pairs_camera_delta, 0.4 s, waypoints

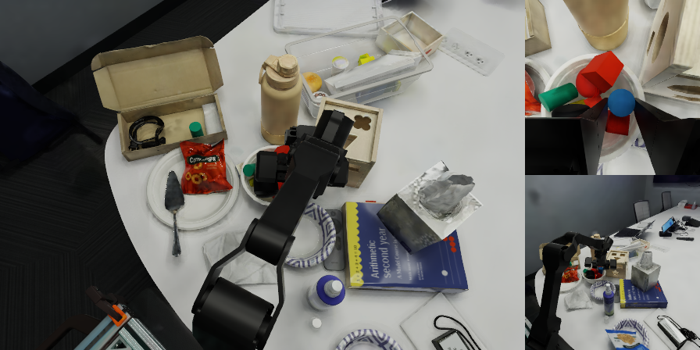R 72 -13 751, -10 -3 99, 99 7 10, 27. Camera 761, 0 -43 -90

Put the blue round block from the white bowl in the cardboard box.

position x=+1 y=-17 z=-59 rotation rx=+0.2 ry=-0.1 rz=-0.4 grip=-5
